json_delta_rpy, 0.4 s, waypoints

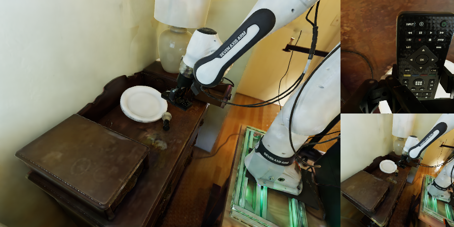R 447 -71 137, 23 -6 -97, 26 97 0, 57. Camera 225 557 604, 28 -71 -64, -89 -44 9

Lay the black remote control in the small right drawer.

{"arm": {"position": {"x": -63.0, "y": -153.5, "z": 21.5}, "rotation": {"roll": 0.2, "pitch": 0.9, "yaw": 6.0}, "grip": 0.19}}
